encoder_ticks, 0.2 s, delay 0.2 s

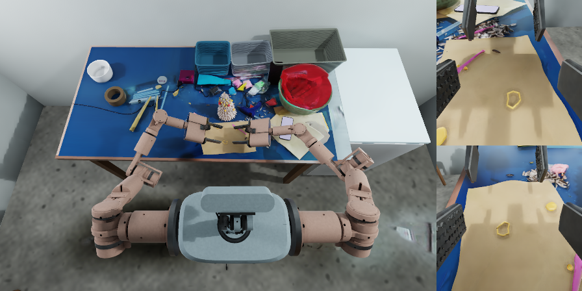R joints -50 65 38 -71 108 53 -77, 478 -42 87, 9 91 -41, 99 -10 1, 81. L joints -122 -88 118 -72 -78 76 72, 480 47 89, -9 -91 -40, -100 10 0, 81. Camera -28 33 1186, 37 2 -93, 0 -100 -2
1484,2788,2483,1235,3279,2650,1173,81,658,1044,3386,1232,1155,2913,2872,81

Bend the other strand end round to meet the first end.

done
